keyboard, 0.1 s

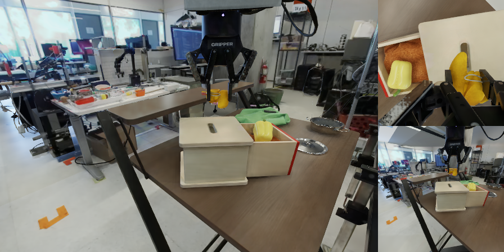R 63 95 397, -1 100 -2, -99 -1 10, 41. Camera 283, -1 39 92, 100 3 0

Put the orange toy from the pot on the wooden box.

> a9 f6 s4 q1 x40
